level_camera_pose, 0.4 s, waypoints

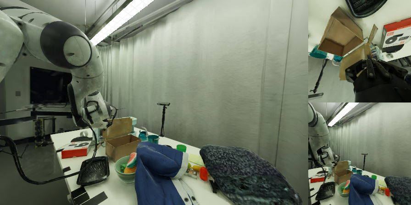R -376 250 820, -8 78 62, -100 -6 -5, 0. Camera 456, 0 4 100, 100 -3 0
R406563455492578562400494495000

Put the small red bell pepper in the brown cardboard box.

R415561448495579561400494499040
